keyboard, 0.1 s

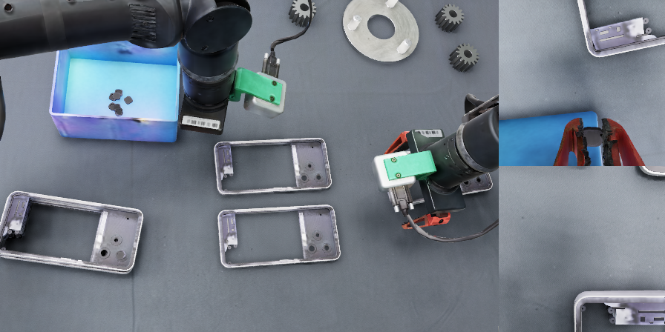R 321 621 200, -19 98 -4, -17 1 99, 93. L 43 595 281, 9 100 1, -13 2 -99, 8. Camera 696, 16 93 33, 99 -17 0

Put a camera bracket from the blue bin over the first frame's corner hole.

R> d24 r1 w10 L> d25 f2 s11 q3 l1 x8
